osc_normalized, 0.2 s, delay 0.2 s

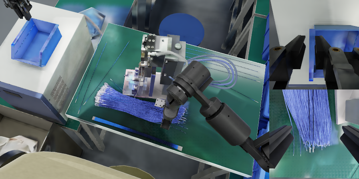R 413 -65 60, 24 -1 -97, 97 0 24, 73. L 561 580 199, 0 0 -100, 1 -100 0, 16. Camera 69 -40 938, 40 13 -91, 32 -95 0

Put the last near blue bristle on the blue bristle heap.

[-0.023, -0.022, -0.008, 0.015, 0.027, -0.013, -0.99, 0.000, 0.000, 0.000, 0.000, 0.000, 0.000, 0.54]
